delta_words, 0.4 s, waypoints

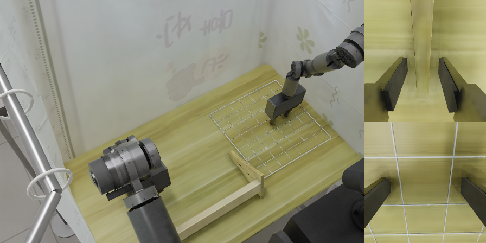R 392 1347 932, 0 100 0, 85 0 52, 67. L -106 1315 547, 14 96 -24, -85 0 -52, 30. Camera 1364, 0 83 56, 100 0 0

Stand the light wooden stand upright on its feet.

R up 4 tipright 1 open 1 L up 2 tipnear 1 tipright 1 open 1
